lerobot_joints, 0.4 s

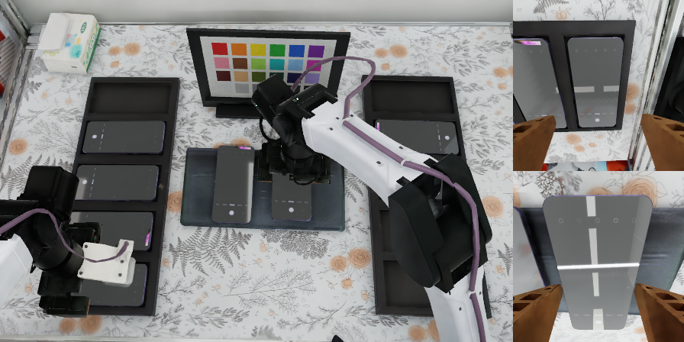R joints 36 128 104 -64 0 36, 359 -46 50, 3 3 -100, -2 -100 -3, 75. L joints -2 67 45 -70 0 89, 159 296 94, -3 -2 -100, -100 0 3, 88. Camera -6 -3 863, 42 3 -91, 2 -100 -2
{"right_j1.pos": 35.5, "right_j2.pos": 128.0, "right_j3.pos": 104.2, "right_j4.pos": -63.5, "right_j5.pos": -0.4, "right_j6.pos": 36.3, "right_grip.pos": 77, "left_j1.pos": -1.7, "left_j2.pos": 66.6, "left_j3.pos": 44.9, "left_j4.pos": -69.8, "left_j5.pos": -0.2, "left_j6.pos": 88.5, "left_grip.pos": 90}

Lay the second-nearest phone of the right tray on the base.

{"right_j1.pos": 35.8, "right_j2.pos": 129.9, "right_j3.pos": 104.8, "right_j4.pos": -64.2, "right_j5.pos": -0.5, "right_j6.pos": 36.6, "right_grip.pos": 64, "left_j1.pos": -1.7, "left_j2.pos": 66.6, "left_j3.pos": 44.9, "left_j4.pos": -69.8, "left_j5.pos": -0.2, "left_j6.pos": 88.5, "left_grip.pos": 90}
